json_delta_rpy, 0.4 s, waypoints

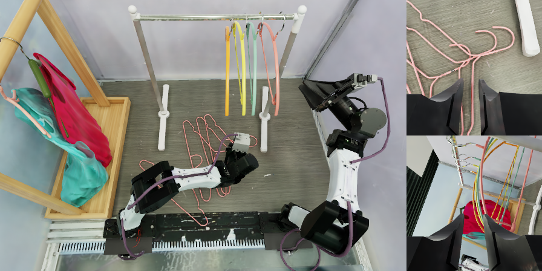R 336 -291 437, 79 57 22, 31 -7 -95, 31. L 277 -127 72, 84 -23 -49, -26 -97 1, 23. Camera -86 28 947, 46 -2 -89, -3 -100 1

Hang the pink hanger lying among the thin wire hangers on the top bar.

{"right": {"rotation": {"roll": 0.0, "pitch": 0.1, "yaw": 0.0}, "grip": 0.37}, "left": {"position": {"x": -0.7, "y": -2.3, "z": -45.4}, "rotation": {"roll": 0.2, "pitch": 0.8, "yaw": 0.1}, "grip": 0.26}}
